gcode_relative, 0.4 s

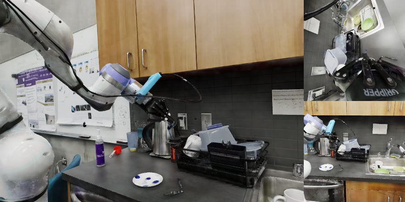R 476 -170 288, 43 -62 -65, -80 7 -60, 4. Camera -170 -551 387, 81 59 -2, 59 -81 -5

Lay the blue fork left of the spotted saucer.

G91 G1 X-11.3 Y36.7 Z-28.0 A2.6 B-3.7 C-3.4 S0.4
